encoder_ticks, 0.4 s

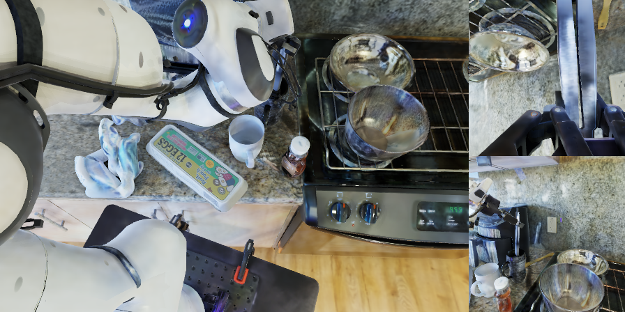R joints -79 -25 70 -146 -30 188 54, 607 -57 263, 72 -32 -62, 40 92 -1, 32. Camera 32 -130 798, 43 14 -89, 32 -95 0
1146,1767,2847,390,1706,4188,2665,32

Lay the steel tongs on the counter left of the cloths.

1606,1789,2427,451,1818,3952,2482,0
